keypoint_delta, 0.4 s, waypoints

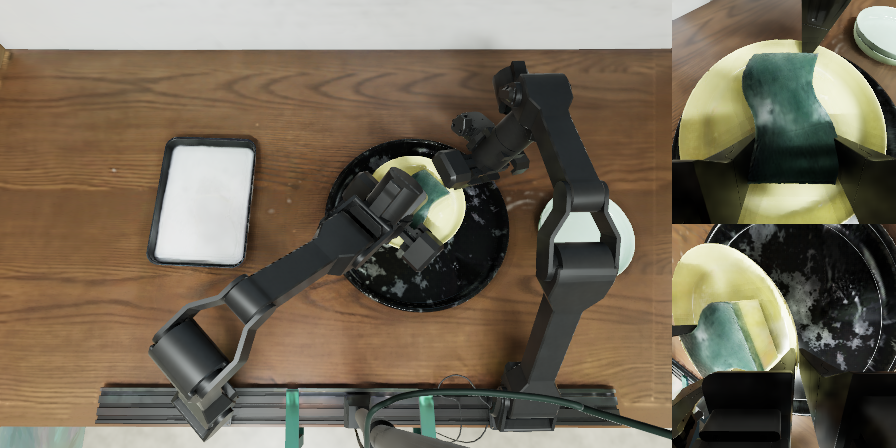R 222 806 352, -36 92 -16, 85 39 34, 2. L 123 809 295, 48 76 43, 68 0 -74, 56. Camera 910, 0 95 32, 100 0 0

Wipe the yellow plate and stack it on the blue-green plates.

R500499500503502502495499499 L490499511496501502503500496
